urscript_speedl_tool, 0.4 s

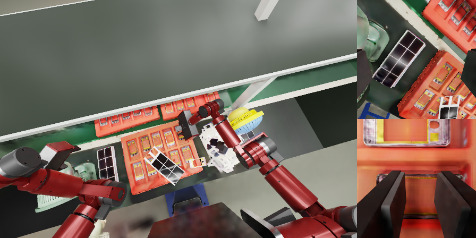R 9 823 189, -39 91 -12, -30 0 95, 24. L -460 605 29, -8 96 26, 57 -17 81, 78. Camera 904, 0 95 31, 100 0 0

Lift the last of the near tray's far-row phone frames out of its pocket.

speedl(in_tool([-0.018, -0.001, 0.033, 0.00, 0.00, 0.00]), a=5) # right
rq_move(187) # right
speedl(in_tool([0.000, 0.000, 0.000, 0.00, 0.00, 0.00]), a=5) # left
rq_move(1) # left
